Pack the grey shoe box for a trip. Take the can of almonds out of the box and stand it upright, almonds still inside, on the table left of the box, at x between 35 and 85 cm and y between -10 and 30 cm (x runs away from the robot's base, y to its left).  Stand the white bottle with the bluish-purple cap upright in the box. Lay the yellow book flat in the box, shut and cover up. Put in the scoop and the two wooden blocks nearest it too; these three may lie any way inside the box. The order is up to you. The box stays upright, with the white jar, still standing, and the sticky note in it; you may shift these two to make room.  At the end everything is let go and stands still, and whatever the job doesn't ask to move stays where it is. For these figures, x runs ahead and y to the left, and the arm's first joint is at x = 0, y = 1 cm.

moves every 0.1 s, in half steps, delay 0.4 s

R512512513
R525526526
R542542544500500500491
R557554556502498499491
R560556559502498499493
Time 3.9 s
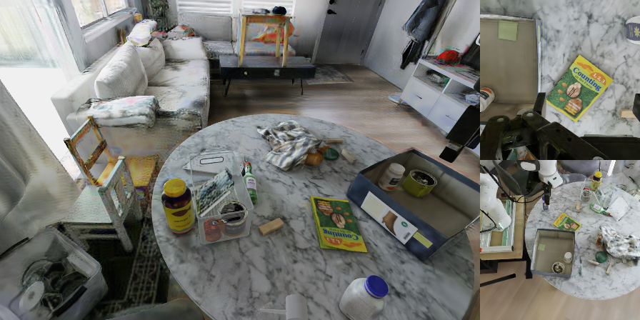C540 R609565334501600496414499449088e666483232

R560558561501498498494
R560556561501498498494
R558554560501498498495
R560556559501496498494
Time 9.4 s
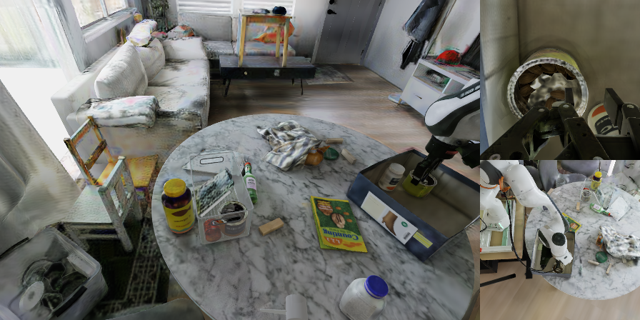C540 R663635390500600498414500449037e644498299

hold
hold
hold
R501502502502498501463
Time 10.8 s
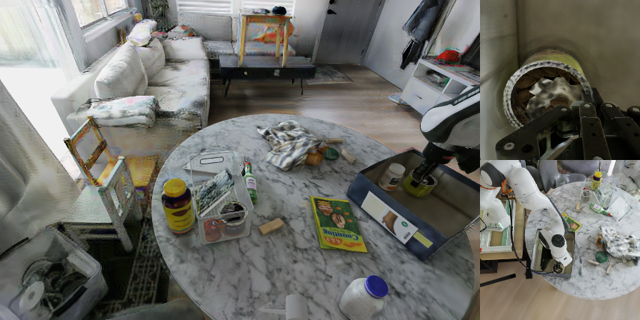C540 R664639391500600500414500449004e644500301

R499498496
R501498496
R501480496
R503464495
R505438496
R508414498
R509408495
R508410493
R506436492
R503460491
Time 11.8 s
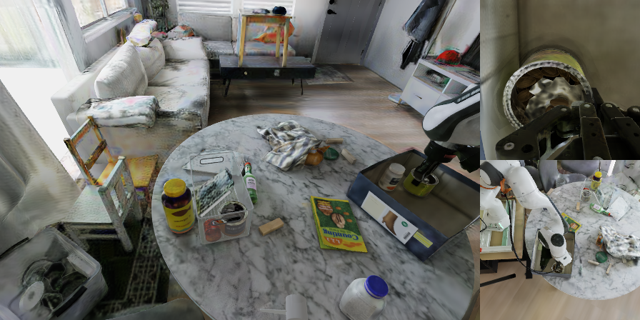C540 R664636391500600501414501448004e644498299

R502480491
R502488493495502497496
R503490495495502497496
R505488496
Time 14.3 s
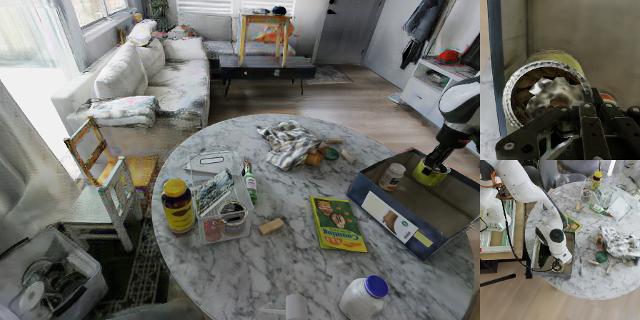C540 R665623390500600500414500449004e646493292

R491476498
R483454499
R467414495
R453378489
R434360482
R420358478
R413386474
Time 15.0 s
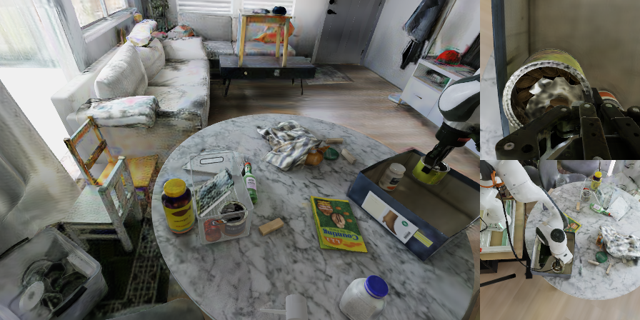C540 R665622391501600500414500448004e646493291

R412414472
R410444473
R409464475
R403478477
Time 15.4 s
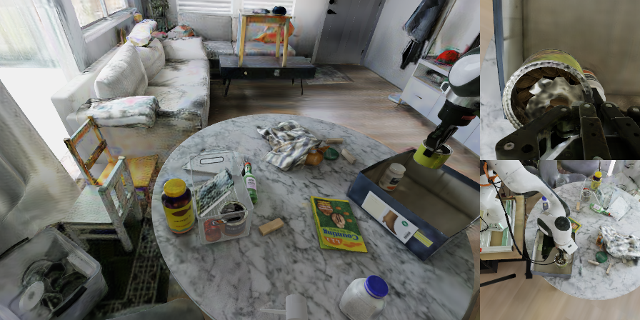C540 R654601392500600500415500448004e647488283

R399486478
R404490479
R404490479
R406490478
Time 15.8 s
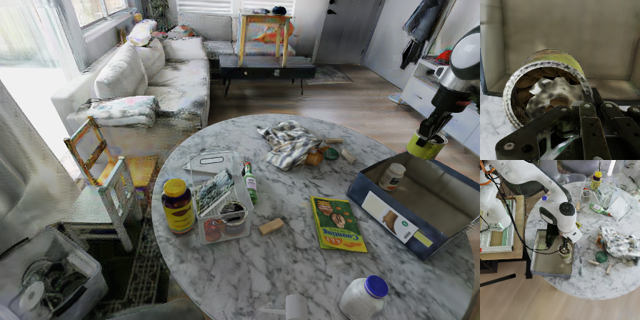C540 R643595390500600500414500448004e647486278

R409490482
R407492482
R405492483
R407496484
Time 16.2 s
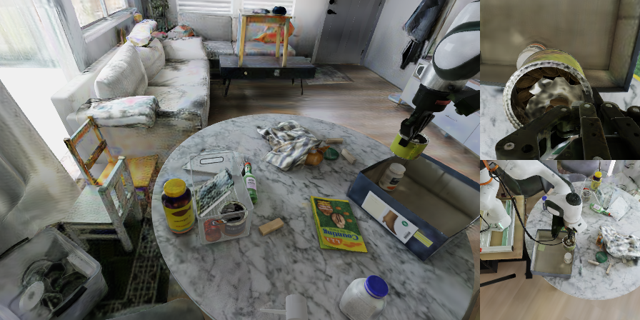C540 R628595388500600500414500448004e645486277

R406502487
R407508489
R409512490
R409520490
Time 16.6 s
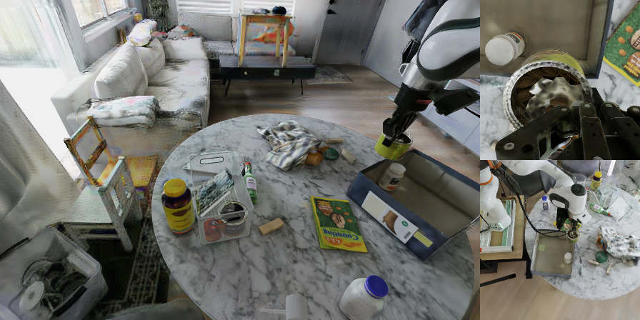C540 R614594386499600500414499448004e642486277

R408526492
R410530494
R408536494
R407542497
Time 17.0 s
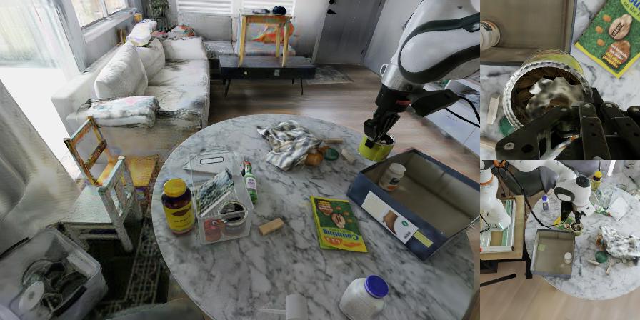C540 R601594384499600500415499448004e639487277

R410544498
R410550500
R410554500
R412554499
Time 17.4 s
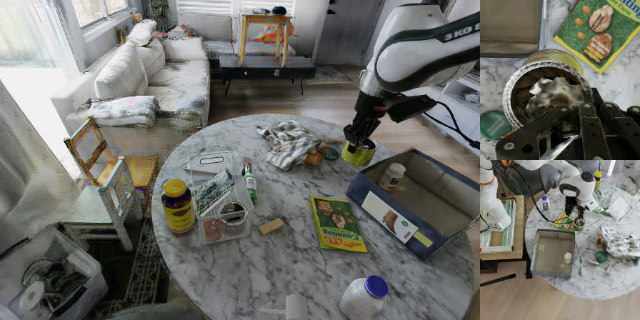C540 R588598382500600499415500448004e634489280

R410556500
R408556499
R410554498
R408556499
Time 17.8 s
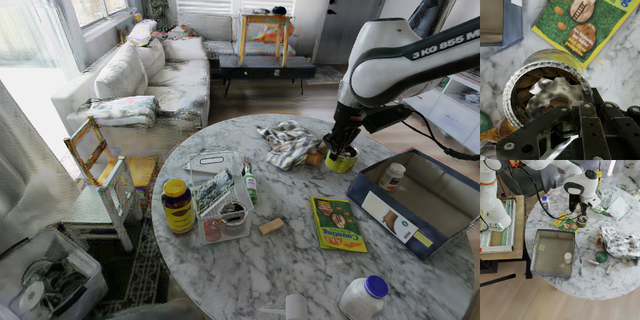C540 R576605381501600499415500448004e628492284

R406556499
R408556499
R407558497
R405562497
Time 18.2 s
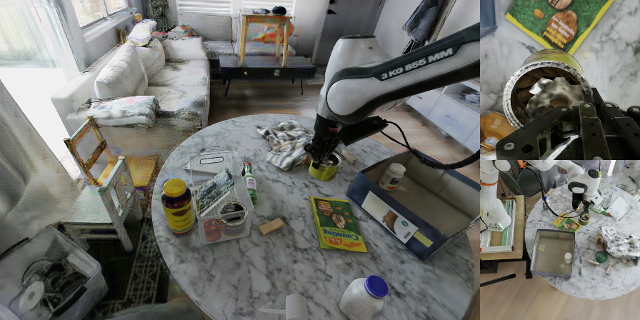C540 R565613380502600499415501448004e622497288

R410560498
R425562500
R440560501
R454554501
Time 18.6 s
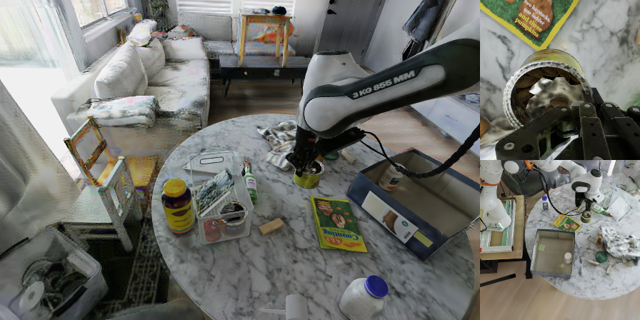C540 R554621379502600500415501448004e616503291

R465542500
R473534500
R477528499
R478524496
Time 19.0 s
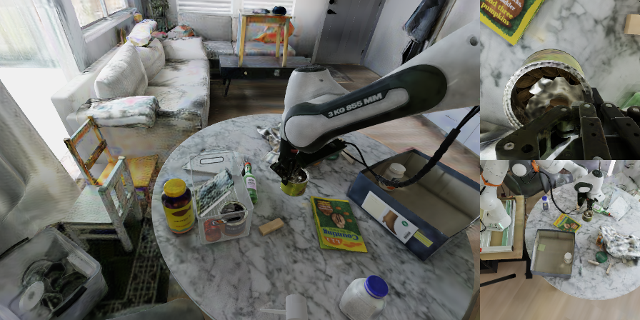C540 R545629379502600500415502447004e610509294

R480524496
R480520496
R480520496
R482522495
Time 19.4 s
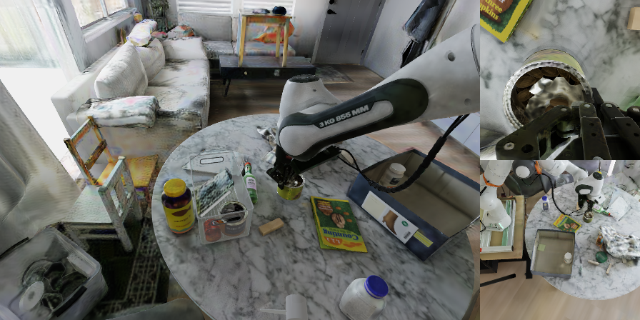C540 R544634379502600500415502448004e608513296

R481518493
R481514493
R481508493
R482506495
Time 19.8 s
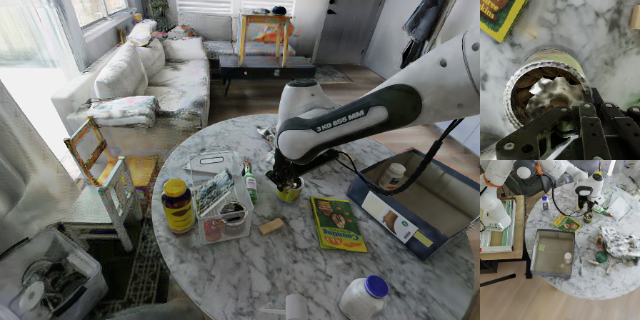C540 R543637379502600500415502448004e607514297

R482504495
R484504494
R486504494
R491504497
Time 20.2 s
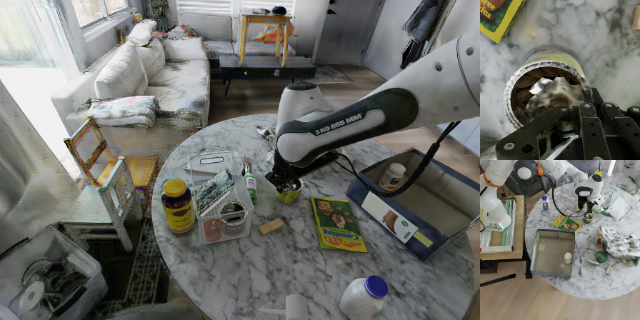C540 R543638379502600500415502447004e607515297

R495502497
hold
hold
hold
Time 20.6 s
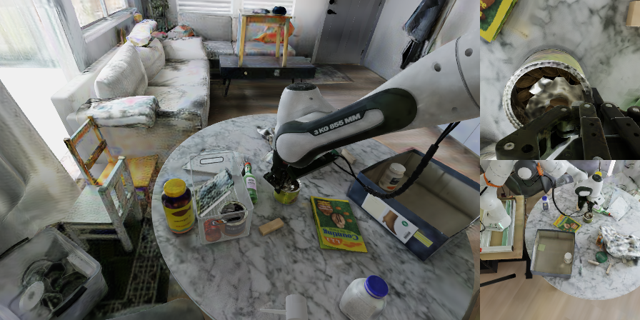C540 R541639379500600500414500448004e607515297

hold
R502500501500500500526
R502500501500500500526
R502500501500500500524
R502500499500500500515
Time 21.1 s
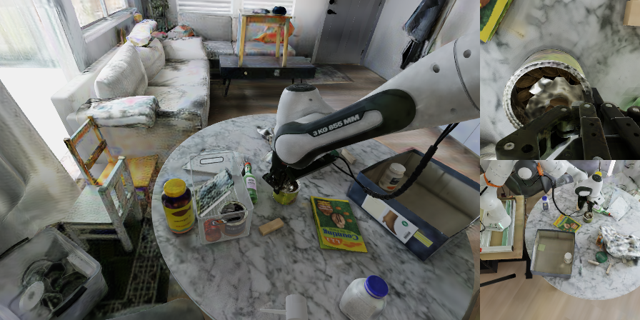C540 R541639378500600500414500449004e607515297

R504500499500500500506
hold
hold
hold
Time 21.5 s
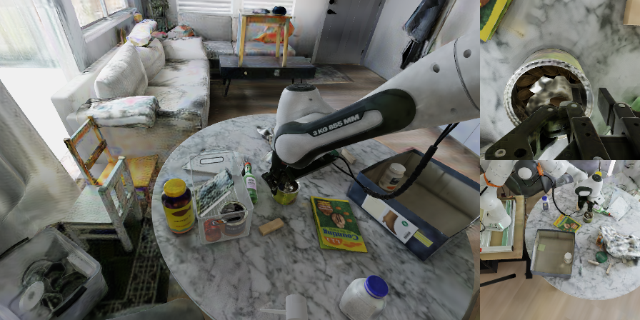C540 R541639379500600500414500449028e607515297

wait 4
R501476498
R501450498
R513442475502508487500
R527440452505516474500
R543454427507522460505
R550470410507524454505
R556482404508526452507
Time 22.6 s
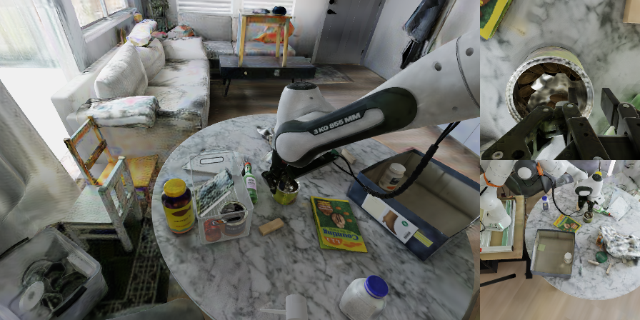C540 R541637379500600500414500449031e607514296

R561486406510528449500
R566488413512528448505
R564486416512528448500
R563488418512528448500
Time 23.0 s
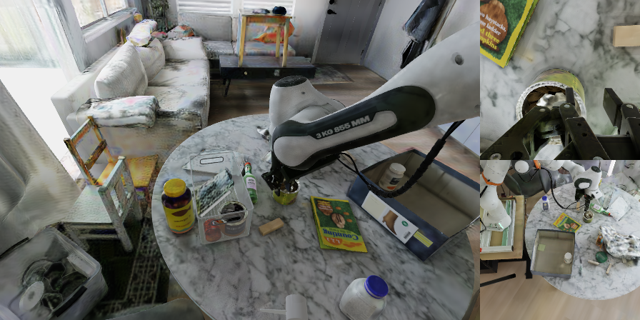C540 R544632370516599502410515459036e605511290

R560492423512528450500
R546494451512520463500
R538502461510516465500
R536504468511514467500
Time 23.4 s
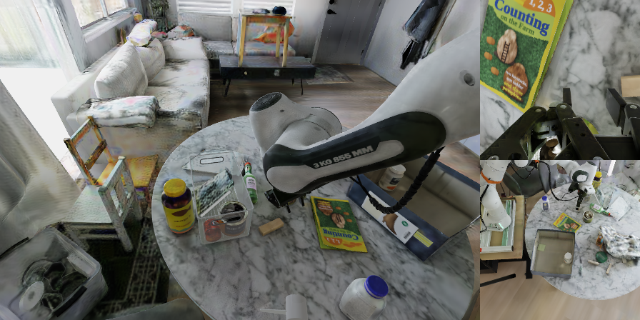C540 R552632356539592501412538473041e600510283

R533504471509514468500
R525502478508512472500
R517502487510508476500
R512500492508506479500
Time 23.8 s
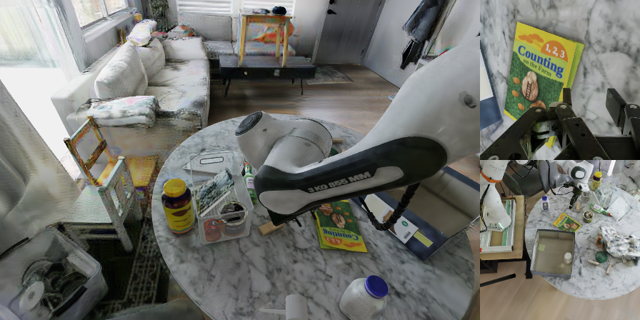C540 R558633345554584498417553484041e597511279

R511498495507506481500
R510498497507504483500
R508498498507504483500
R508498498507504483500
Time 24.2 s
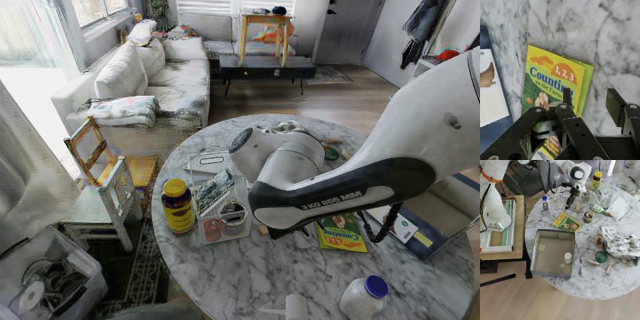C540 R562635340563578495422562490041e594513278

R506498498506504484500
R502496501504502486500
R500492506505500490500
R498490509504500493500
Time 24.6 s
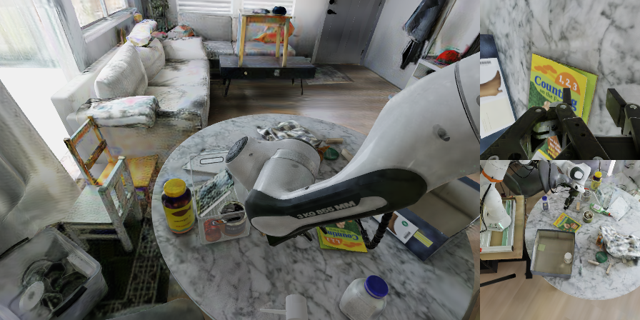C540 R563636337566575494425566494041e593515277

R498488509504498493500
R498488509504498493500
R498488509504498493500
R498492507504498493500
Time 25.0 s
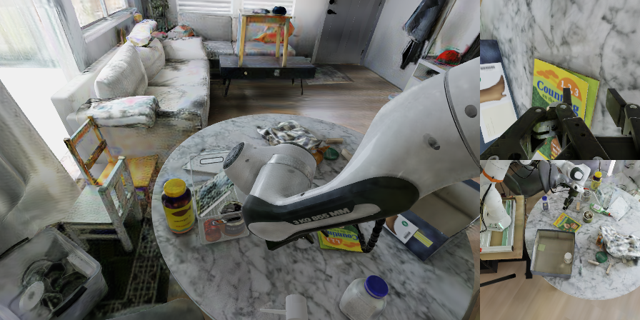C540 R564637336569572494427569495041e592516277

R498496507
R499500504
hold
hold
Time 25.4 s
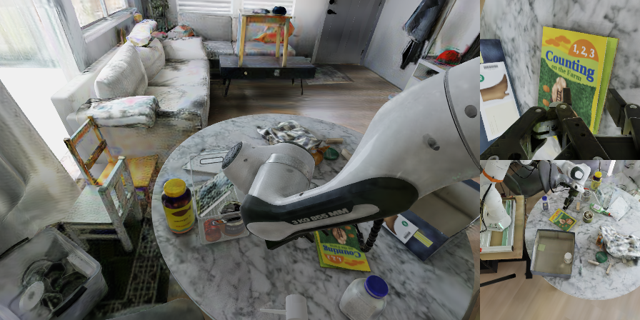C540 R564636336570571494428570496041e591517277

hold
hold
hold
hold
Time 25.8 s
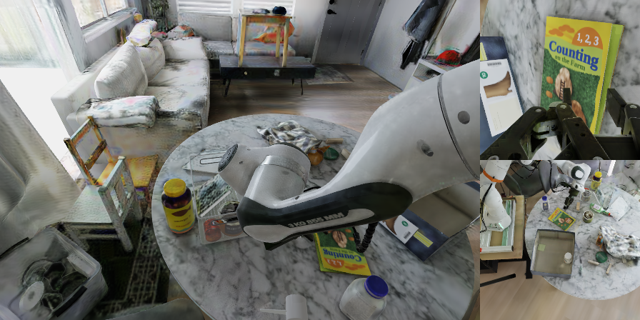C540 R564636337572570496430571496041e590518277

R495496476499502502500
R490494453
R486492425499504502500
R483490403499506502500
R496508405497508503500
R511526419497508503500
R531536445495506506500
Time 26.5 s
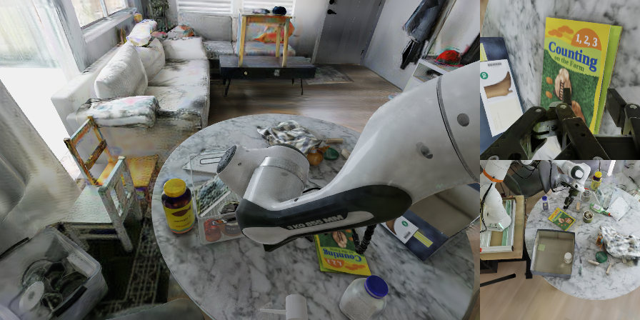C540 R563636336572569496431572497041e590518276

R541542464495506506500
R545532476496506507500
R542520479497506509500
R539504484497504509500
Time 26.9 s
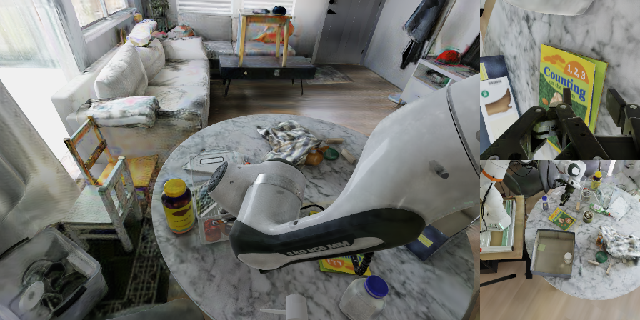C540 R561637325573568496432573498041e589517273

R540492486498504509500
R537472499498502509500
R535456512499502511500
R537446533500500513500
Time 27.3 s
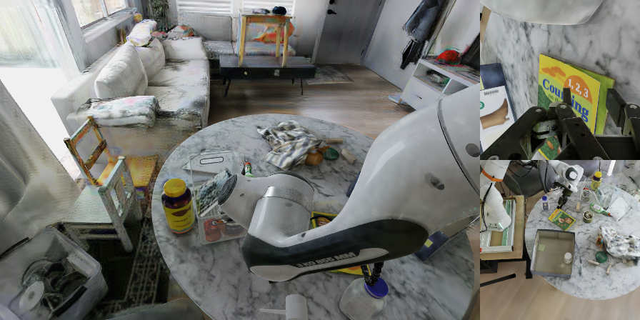C540 R567643323574567495433574498041e589517273

R542442548498500515500
R548444554497500526491
R553450557498500536491
R558456547499498546489
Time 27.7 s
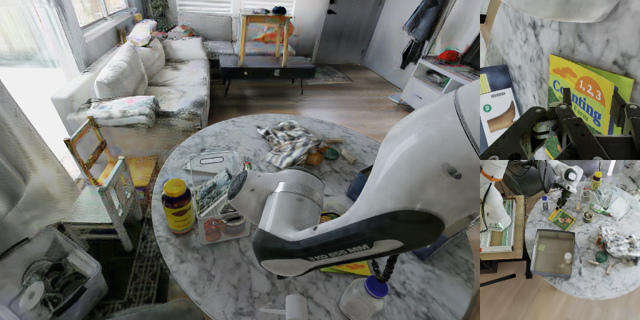C540 R572640324574567494432574499041e592513273

R562458533502498554500
R563464514501498560493
R562470498502496562500
R560474484503496564495
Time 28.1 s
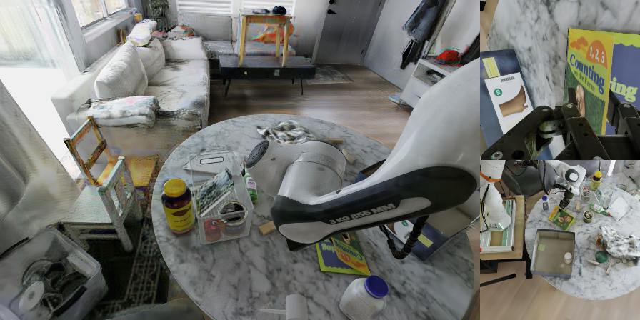C540 R577632335567574494426567502032e600506274

R555478475503496564500
R547482469502496556500
R538484466500498550500
R523486466500498540500
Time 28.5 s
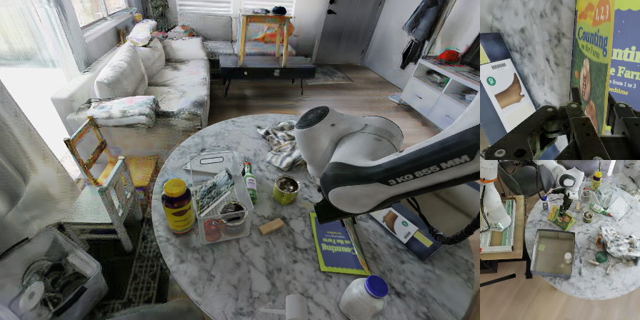C540 R585628343547588496412547504025e615494274

R514488469500498534500
R505490474499498523500
R499492477499498517500
R497492482500500513500
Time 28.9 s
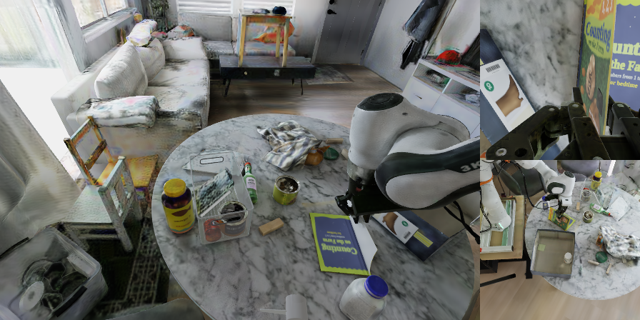C540 R592627343525597499403525504022e630487271

R497494484500500513500
R498494486499500511478
R500494487500498508478
R502494491500498506481
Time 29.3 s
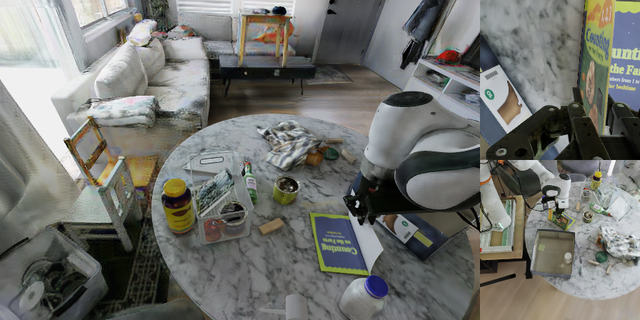C540 R594626342518598499402518503022e636485269

R500494494501500504491
R499498498501500502495
hold
hold
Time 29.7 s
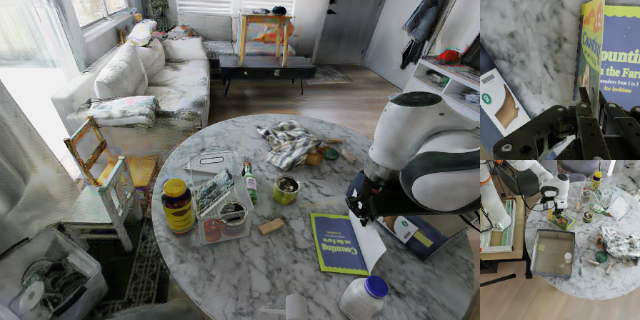C540 R593626340514599499401514503008e637484268

hold
hold
hold
hold
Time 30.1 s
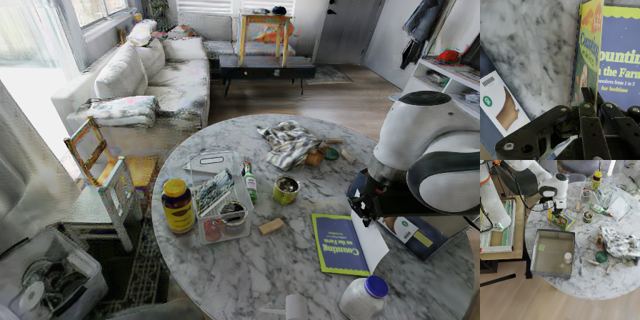C540 R593625339512599499401512503005e640483267

R490478503
R485452505
R476408505
R472372504
R474344504
R480330502
R491328498501504496496
R502330499500504494496
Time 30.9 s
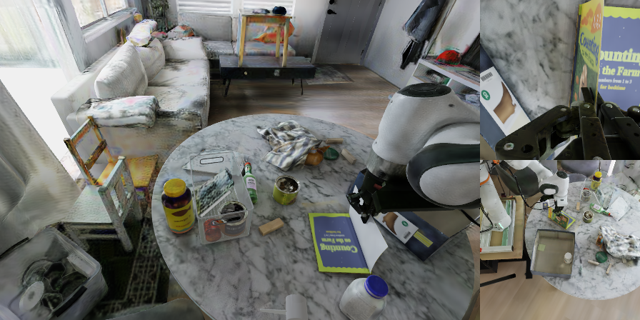C540 R591620340511599499401512502005e642483265

R508334500502504493496
R511336503502504493496
R511344503502504493496
R512352505502506493496
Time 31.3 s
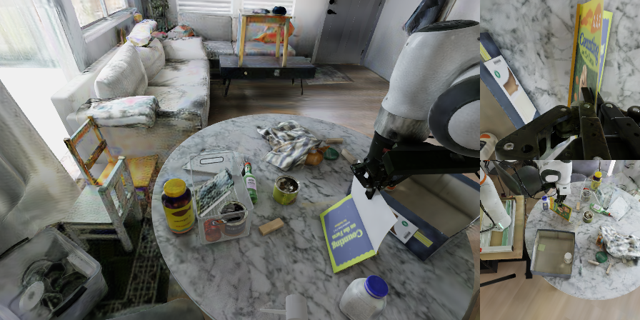C540 R585597340510599498400510501005e651481259

R510376505502506493496
R511398507502504493496
R508438506502504491496
R508466506502504491496
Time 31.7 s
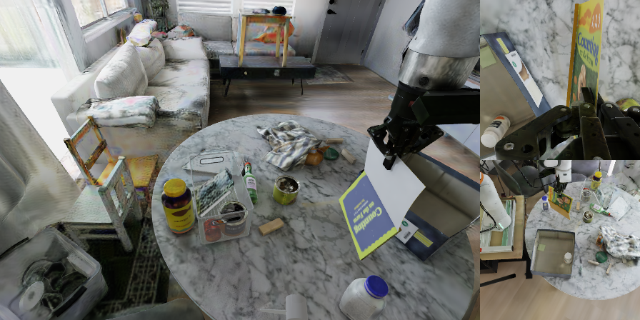C540 R585573340510600498400510501005e659480254

R506486506502504491496
R506494506502504491496
R507496508502504493496
R507496508502504493496
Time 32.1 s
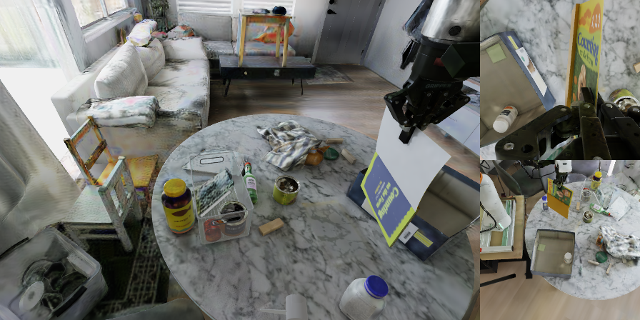C540 R586559339509600498400509501005e661481252

R507496508502504493496
R502498508501504496496
R500498506
R497500505
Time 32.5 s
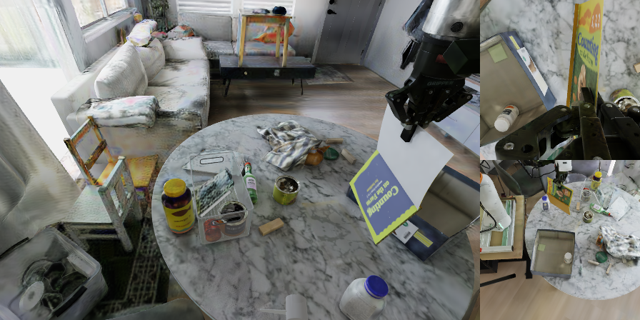C540 R586558339510599499401510501005e661481252

hold
hold
hold
hold
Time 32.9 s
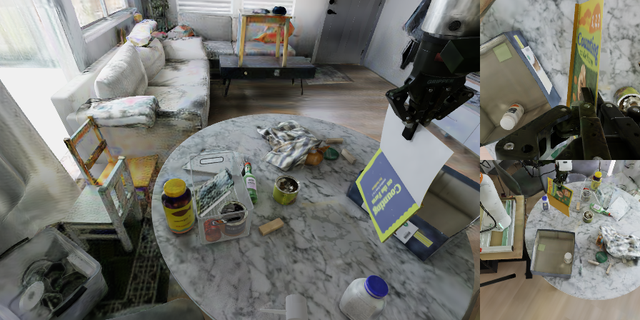C540 R587557340512599499401512503005e660481253

hold
hold
hold
hold
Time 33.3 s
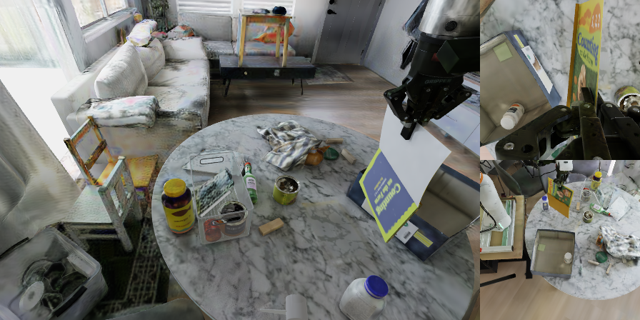C540 R587558341513599499401513503005e659480253

hold
hold
hold
hold
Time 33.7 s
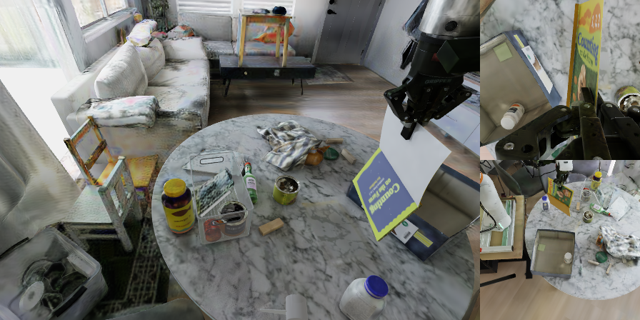C540 R587558341513599499401513503005e659480253

hold
hold
hold
hold
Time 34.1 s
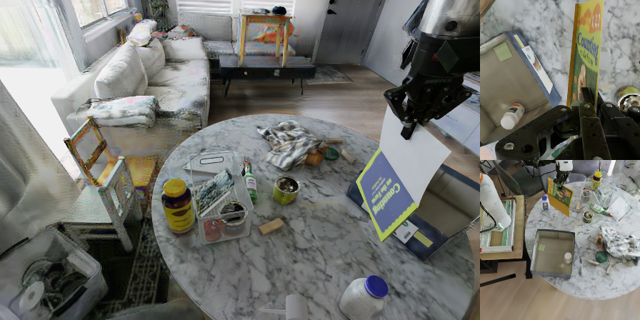C540 R587558341513599499401513503005e659480253

hold
hold
hold
hold
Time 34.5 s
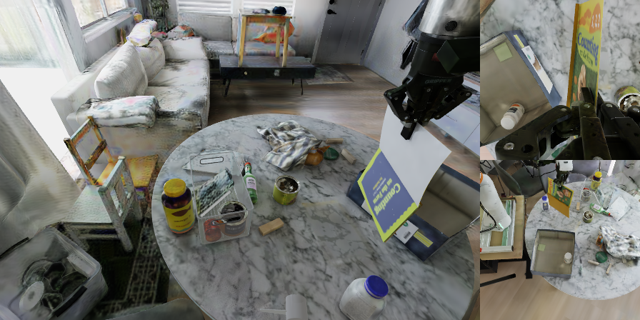C540 R587557341513599499401513503005e659480253

hold
hold
hold
hold
